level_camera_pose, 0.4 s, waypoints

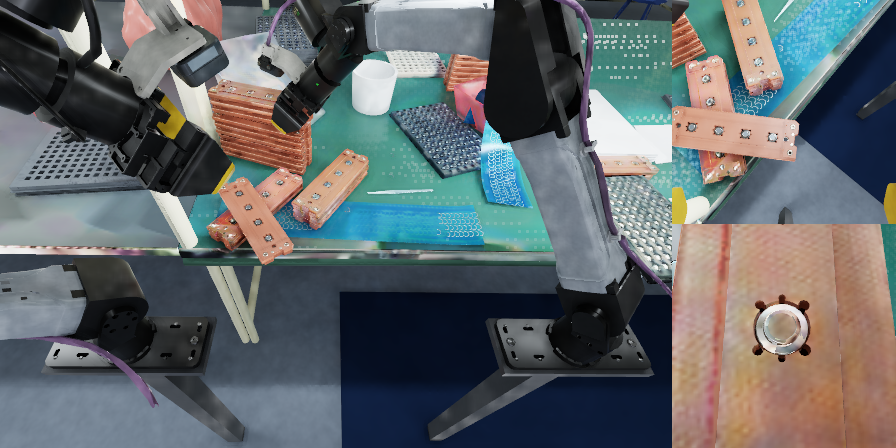R -83 372 584, -60 78 21, 34 1 94, 60. L -135 228 291, 49 75 44, 66 0 -75, 81. Camera 498, 2 77 64, 100 -3 0
R479593396440578521534501594060 L466557323549575544566500425081

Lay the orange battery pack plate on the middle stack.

R478597397441579520533502594093
